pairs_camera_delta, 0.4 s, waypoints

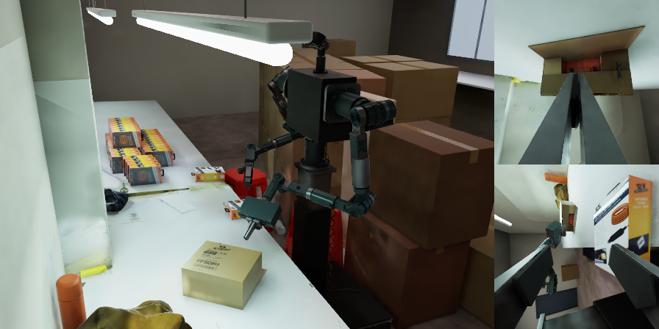R 3 77 2082, -7 60 -80, -6 80 60, 60. L -1 270 1654, -46 77 -45, 83 19 -52, 0. Camera 921, 0 -94 -34

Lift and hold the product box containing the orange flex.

R: position x=+48 y=+50 z=+60 rotation rx=-17.0 ry=+7.9 rz=+0.4 grip=+7 | L: position x=+0 y=+3 z=-1 rotation rx=-0.2 ry=+0.2 rz=+0.4
